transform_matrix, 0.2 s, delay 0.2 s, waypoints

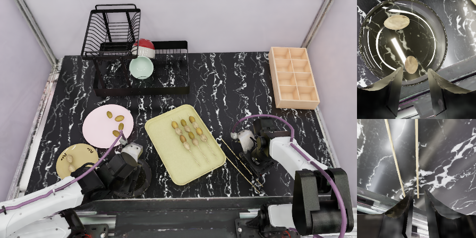R 183 -304 32, 12 8 -99, 54 -84 -1, 17. L 161 140 65, 50 -24 -83, -42 -91 2, 38. Camera -151 -25 956, 53 -1 -85, -4 -100 -1
right matrix: 0.836 0.536 0.116 0.183 0.529 -0.844 0.083 -0.304 0.142 -0.008 -0.990 0.032; gripper: 0.017
left matrix: 0.759 -0.417 0.500 0.161 -0.338 -0.909 -0.245 0.140 0.557 0.017 -0.831 0.065; gripper: 0.038

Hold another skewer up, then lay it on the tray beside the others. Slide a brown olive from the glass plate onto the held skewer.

right matrix: 0.838 0.527 0.140 0.195 0.521 -0.850 0.081 -0.297 0.161 0.005 -0.987 0.011
left matrix: 0.770 -0.398 0.499 0.159 -0.331 -0.917 -0.222 0.148 0.546 0.006 -0.838 0.035; gripper: 0.039
